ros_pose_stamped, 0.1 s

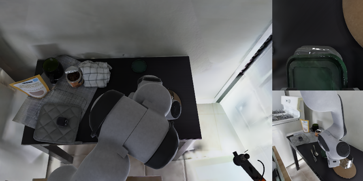R 434 -176 62, 33 53 -78, -42 -66 -62, 45. Camera 13 -170 1126, 44 0 -90, 0 -100 0
pose: {position: {x: 0.4344, y: -0.1762, z: 0.0624}, orientation: {x: -0.906, y: 0.265, z: -0.090, w: 0.318}}
gripper: {position: 0.0446}

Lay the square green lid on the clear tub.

pose: {position: {x: 0.4407, y: -0.1795, z: 0.0514}, orientation: {x: -0.906, y: 0.265, z: -0.092, w: 0.317}}
gripper: {position: 0.0455}
